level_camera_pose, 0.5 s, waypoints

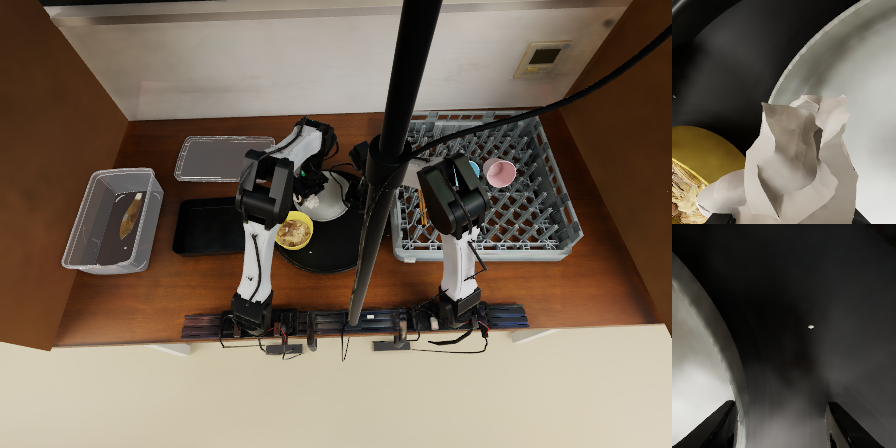R 44 889 539, -30 95 10, 89 31 -34, 41. L -108 850 539, -23 96 -17, 72 28 63, 31. Camera 916, -1 88 47, 100 2 0
R511722385470595510589531466041 L473713385477596483572528563031

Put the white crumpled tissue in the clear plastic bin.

R509723386470595511588532465042 L430690377480598498587519545000
